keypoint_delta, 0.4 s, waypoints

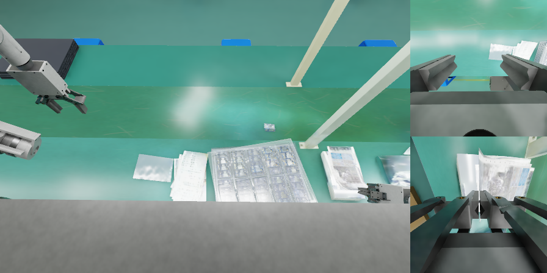R 693 887 179, 2 94 35, 6 -35 94, 2. L -472 569 393, -2 100 -1, 100 2 -1, 74. Base. Camera 1014, -1 89 45, 100 1 0

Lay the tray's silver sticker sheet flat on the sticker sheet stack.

R497538491495510472499490528 L500500500501499499501500500 B500500500
